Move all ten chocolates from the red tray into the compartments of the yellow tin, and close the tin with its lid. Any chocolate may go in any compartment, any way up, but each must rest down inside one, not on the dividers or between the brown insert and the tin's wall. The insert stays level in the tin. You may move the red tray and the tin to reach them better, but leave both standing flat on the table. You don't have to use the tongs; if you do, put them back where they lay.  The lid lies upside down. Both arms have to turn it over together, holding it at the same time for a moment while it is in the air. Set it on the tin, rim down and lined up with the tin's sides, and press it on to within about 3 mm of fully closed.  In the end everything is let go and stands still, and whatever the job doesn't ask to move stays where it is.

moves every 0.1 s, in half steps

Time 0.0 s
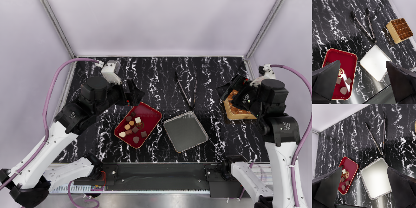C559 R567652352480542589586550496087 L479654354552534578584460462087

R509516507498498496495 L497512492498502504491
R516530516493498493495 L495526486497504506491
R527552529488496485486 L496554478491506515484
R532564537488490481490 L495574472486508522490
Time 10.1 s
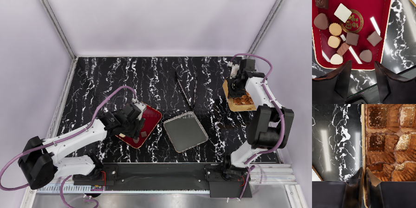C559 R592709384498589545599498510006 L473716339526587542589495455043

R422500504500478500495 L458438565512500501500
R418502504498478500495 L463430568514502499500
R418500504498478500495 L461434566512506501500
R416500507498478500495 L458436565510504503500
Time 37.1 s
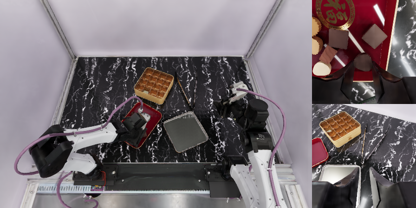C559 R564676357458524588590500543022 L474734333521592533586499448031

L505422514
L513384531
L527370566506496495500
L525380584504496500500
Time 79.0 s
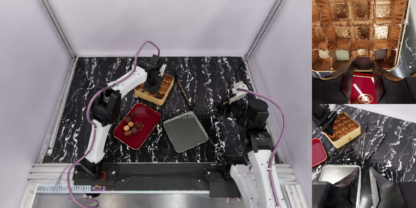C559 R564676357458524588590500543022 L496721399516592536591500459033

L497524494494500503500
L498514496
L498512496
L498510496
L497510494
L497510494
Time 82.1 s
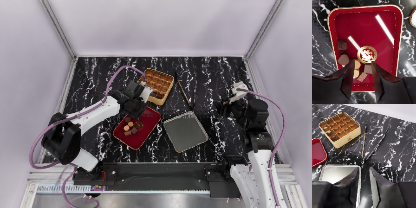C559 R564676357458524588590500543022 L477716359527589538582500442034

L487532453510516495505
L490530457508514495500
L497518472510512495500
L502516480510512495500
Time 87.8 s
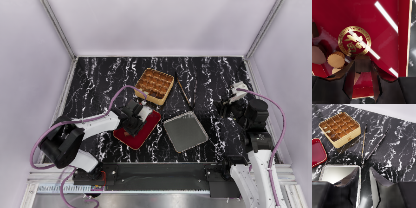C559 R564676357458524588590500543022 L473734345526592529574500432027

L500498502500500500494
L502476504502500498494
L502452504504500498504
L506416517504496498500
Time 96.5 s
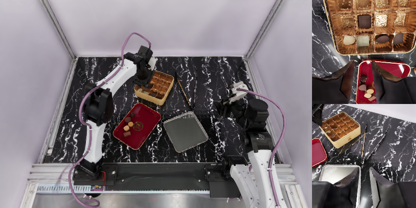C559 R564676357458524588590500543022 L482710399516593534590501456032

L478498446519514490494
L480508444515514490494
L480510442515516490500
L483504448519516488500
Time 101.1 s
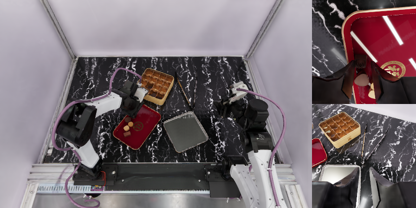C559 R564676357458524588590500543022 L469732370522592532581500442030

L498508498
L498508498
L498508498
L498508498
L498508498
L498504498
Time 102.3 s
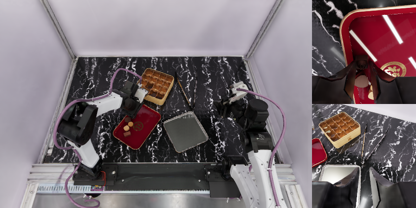C559 R564676357458524588590500543022 L469734369522593531581500442024

L498498500500500500488
L498496502500500500488
L498496502500500500488
L498496500500500500494
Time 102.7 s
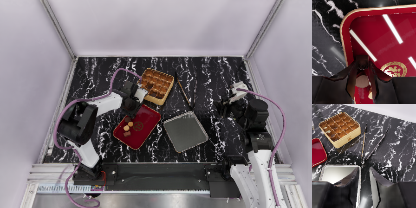C559 R564676357458524588590500543022 L469734369522593530582500442022

L500496500500500500494
L502468504504500500494
L503442506506500497504
L506404519508498497500
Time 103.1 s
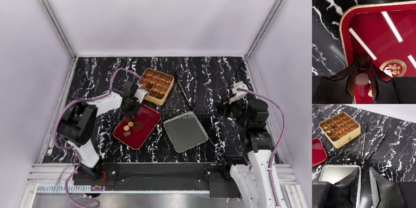C559 R564676357458524588590500543022 L468732368521593529582499442022

L512368539514496495500
L519366572514490495500
L521386586510486495500
L517432587504484498500
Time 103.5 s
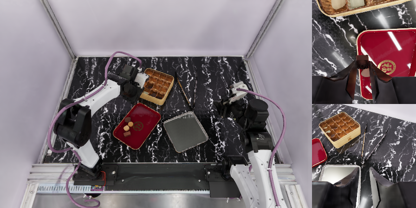C559 R564676357458524588590500543022 L472712381524589538583501445022

L512476581498486500500
L512500575496486500500
L507498552498490500500
L513488563506490497500
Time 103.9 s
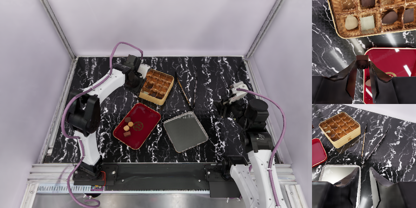C559 R564676357458524588590500543022 L474713391522590537586500449022

L518486573508490497500
L522488594510488495500
L518492577508490497500
L513500565506490497500
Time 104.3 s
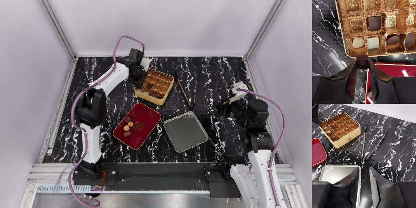C559 R564676357458524588590500543022 L477713403522589540588500452022

L510498555506490497500
L514496561508490497500
L512498559508492497500
L509498549508492497500
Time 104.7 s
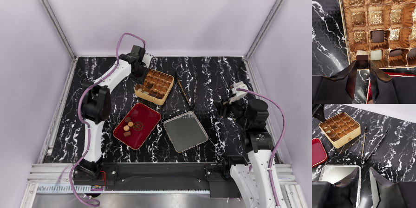C559 R564676357458524588590500543022 L479714410521588541589500455022

L506494536506494499500
L505494532506494499500
L507492529508494497500
L507494531508494497500
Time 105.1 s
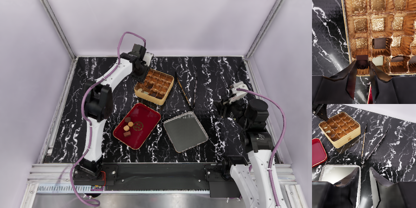C559 R564676357458524588590500543022 L479715413521588542590500456022

L507496531506494497500
L508496535508494497500
L507494533508494497500
L504494524506496499500
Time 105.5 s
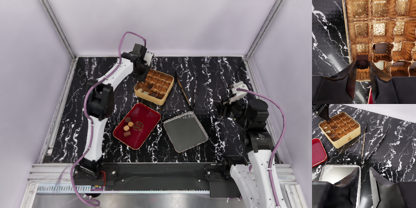C559 R564676357458524588590500543022 L480717415521588542590499457022

L504490522508496499500
L502488520508496499500
L502488516506496499500
L504488516506498497500
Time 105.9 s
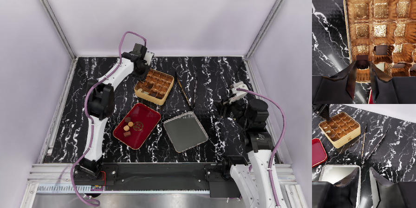C559 R564676357458524588590500543022 L480717416520588543591500458022

L504488516506498497500
L503490514506498497500
L503492510
L501496508
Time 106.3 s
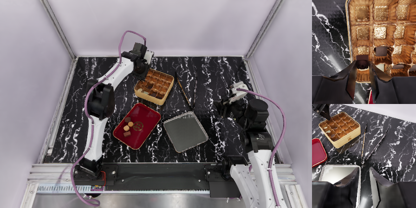C559 R564676357458524588590500543022 L480716417520587544591500458022

L503496508
L503496508
L503498506
L500498504
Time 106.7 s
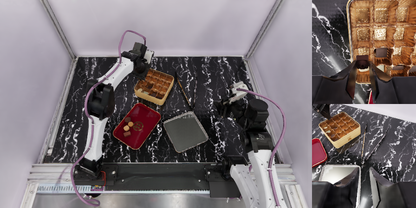C559 R564676357458524588590500543022 L481715418521587545591500459022

hold
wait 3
L497522488494500503500
L492544481488500505500
L492556479486500505500
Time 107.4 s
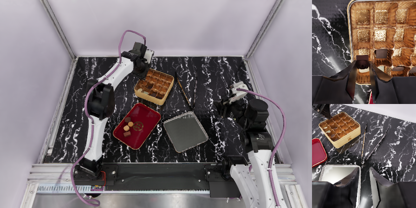C559 R565676357458524588590500543022 L481716418521587546591500459022

L492566477483500508500
L492574477481500508500
L492570477481500508500
L494544484488500505500
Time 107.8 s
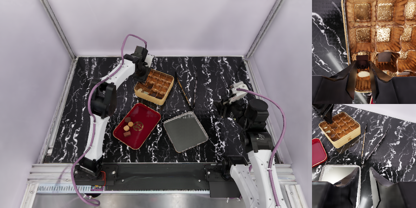C559 R565676357458524588590500543022 L480724417519589541591500459022

L497516492494500503500
L497502494
L497500494
L497500492
L499500492
L499500492498500500514
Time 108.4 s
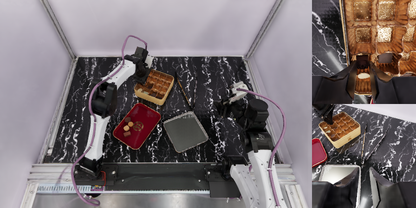C559 R565676357458524588590500543022 L480725417518590540591500459022

L497500492498500500505
L497500494
L499500492
L499502492
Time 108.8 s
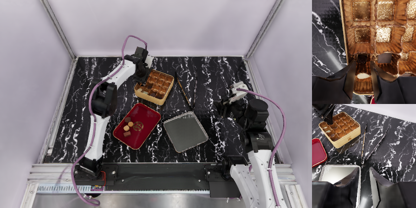C559 R565676357458524588590500543022 L480725417518590540591500459027

L499500494
L497502494
L499474494
L500448496502500500500
L494402484506494497500
L494356479511486493500
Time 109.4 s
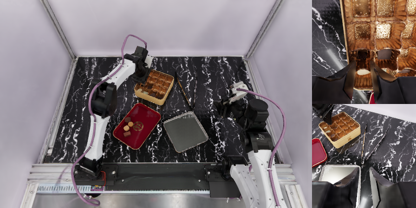C559 R565676357458524588590500543022 L479722415517591538592500460027

L485370453513470491500
L482398438513458491500
L484442445509466493500
L484488443503462494500
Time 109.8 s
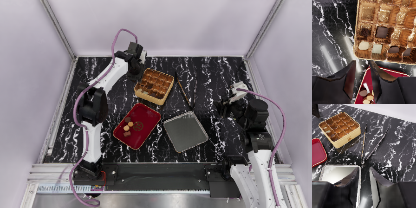C559 R565676357458524588590500543022 L474707407513589544597497476027

L490516445503458494500
L495520450501466494500
L494500446505462493506
L497484454513458491506
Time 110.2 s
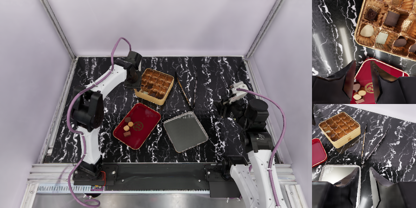C559 R565676357458524588590500543022 L471713396506591542600496494030

L496486460511464493505
L493492450509460493500
L491498449509456491500
L491504455506464495500
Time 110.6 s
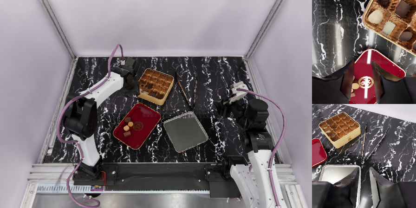C559 R565676357458524588590500543022 L468713387501590543599493513032

L489504447506462495506
L488502445507456493506
L487508447504464496500
L484512443504460496500
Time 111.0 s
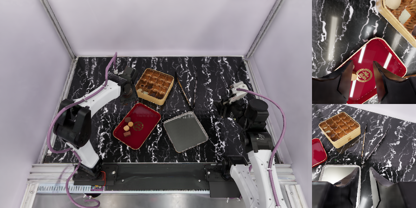C559 R565676357458524588590500543022 L466714378495590543594490531038

L487516449506458495500
L485522453502464498500
L490526459502466500508
L491524473504468500508
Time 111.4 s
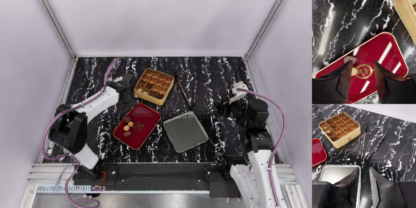C559 R565676357458524588590500543022 L464718371490591541587488547042

L489530467502470500506
L491526471504474500500
L494518483506478499500
L497512488506482501500
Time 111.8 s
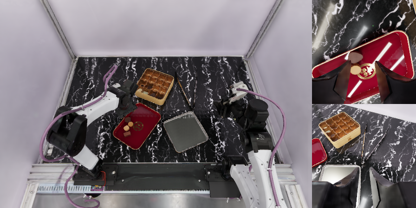C559 R565676357458524588590500543022 L462722366486591538580488558045

L497512492506486501500
L495512490504488502500
L495514490502492504500
L497514492501496506500
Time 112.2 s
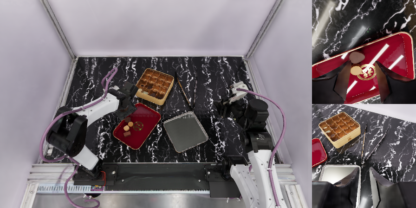C559 R565676357458524588590500543022 L462724365485591538577487563045

L498512496501498508500
L498512496501500508500
L498512496501502508500
L496512496501502508500
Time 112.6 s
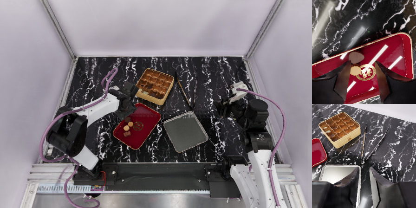C559 R565676357458524588590500543022 L462724365485591538576486564045

L495512494499502508500
L495512494499502508500
L497510494499502506500
L498510496
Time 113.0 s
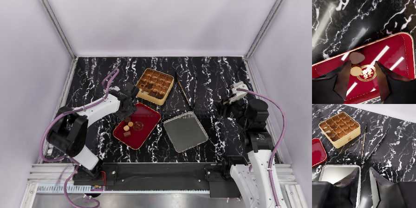C559 R565676357458524588590500543022 L462725364483591539577488563045

L496508498
L498504500
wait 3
L499510492496502502500
L499522486492502505500
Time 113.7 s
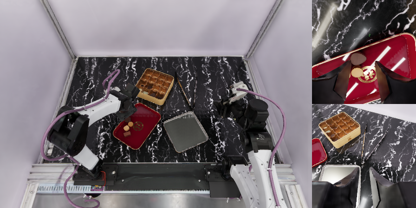C559 R565676357458524588590500543022 L461726364482591538577489563045

L498532484489502507500
L496536484487502507500
L497534486487502507500
L495532488488500505500
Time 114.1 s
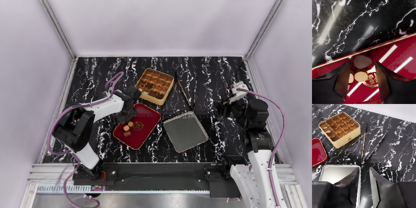C559 R565676357458524588590500543022 L461732362478592532578497563045

L495520492492500503500
L498510496
hold
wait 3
L500500498498500500494
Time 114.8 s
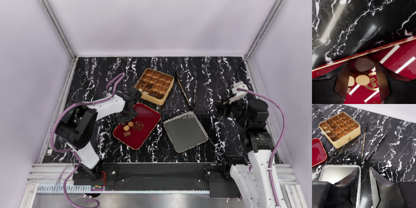C559 R565676357458524588590500543022 L461734361477593530578499563045

L500500498498500500494
L500500498498500500488
L500500498498500500488
L500498498498500500488
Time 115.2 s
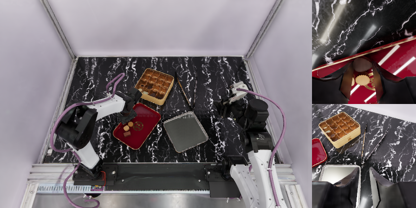C559 R565676357458524588590500543022 L461734361477593530578499563034

L500498498498500500488
L500498498498500500494
L500498500500500500494
L502474504502500498494
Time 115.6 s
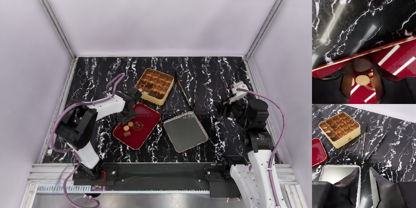C559 R565676357458524588590500543022 L460734361477593530578499563033

L505450506504500498504
L512414515506510497500
L523382528510522495500
L535378543512536497500
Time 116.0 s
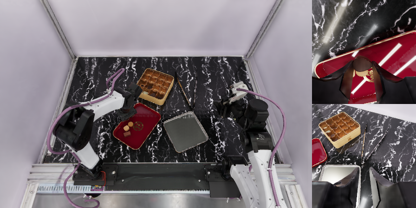C559 R565676357458524588590500543022 L462725363478592531580499560033

L541390546508548499500
L547420547504554502500
L555440551500560502500
L544466536498546502500
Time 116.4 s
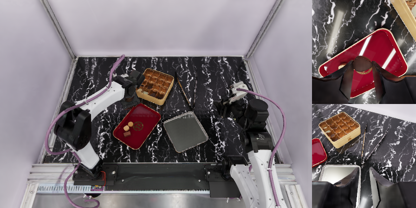C559 R565676357458524588590500543022 L467713372485591539591498541033

L550480541500546502500
L557484548504548500500
L557484550506542497500
L567484564508544495500
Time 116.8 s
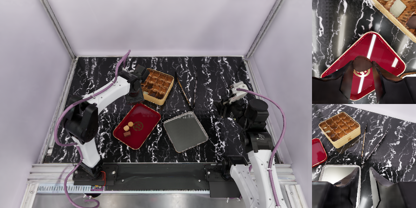C559 R565676357458524588590500543022 L472713377489592538597502524033

L574482571511548493500
L571480569513542491500
L576480573513546491500
L578480576513548491500
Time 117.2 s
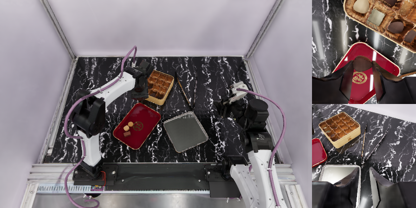C559 R565676357458524588590500543022 L479714386496592540600502506033

L574476573513544491500
L578480574515546490500
L576480571513548493500
L573478567513544491500
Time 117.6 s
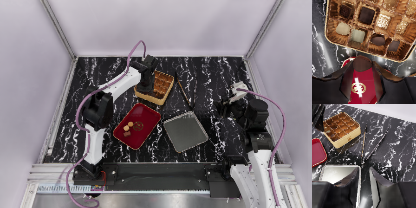C559 R565676357458524588590500543022 L487715396504591542599501488033

L569482561513542491500
L559486548511536491500
L557486544511534491500
L552484541511530491500
